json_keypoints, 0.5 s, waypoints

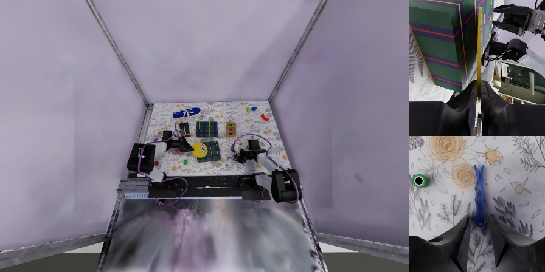R 183 -200 20, 23 67 -71, 95 -32 0, 25. L 230 113 93, 12 -94 -31, 4 -31 95, 3. Camera -169 10 958, 50 2 -86, 0 -100 -2
{"right": {"points": [155.4, -280.6, 104.4, 161.5, -193.1, 19.6, 203.8, -207.4, 19.6]}, "left": {"points": [215.3, 226.7, 130.0, 230.3, 110.0, 103.7, 229.4, 117.0, 81.9]}}

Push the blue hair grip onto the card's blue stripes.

{"right": {"points": [155.5, -280.8, 104.2, 173.2, -197.0, 19.6, 192.1, -203.5, 19.6]}, "left": {"points": [215.3, 226.7, 130.0, 230.2, 110.4, 102.4, 229.5, 116.6, 83.4]}}
